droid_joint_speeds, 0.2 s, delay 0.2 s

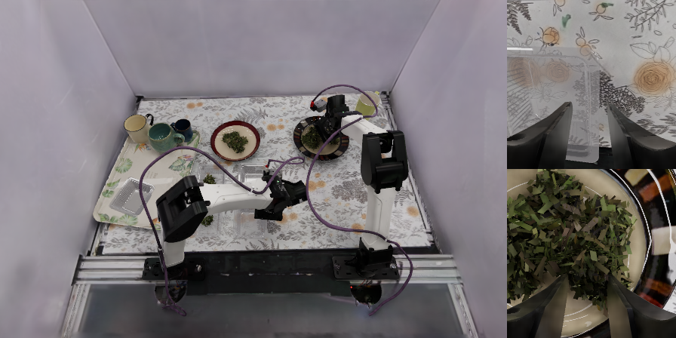R joints 7 125 90 -24 -1 -23, 507 -252 29, 53 9 -85, 46 -86 20, 34. L joints -67 108 77 -57 -23 -63, 165 9 58, 38 12 -92, -4 -99 -14, 32. Camera -183 28 944, 51 2 -86, 0 -100 -2

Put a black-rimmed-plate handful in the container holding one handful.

[0.00, -0.28, -0.05, 0.05, 0.02, 0.00, 0.64, 0.03, -0.17, 0.32, -0.47, 0.01, 0.05, 0.61]
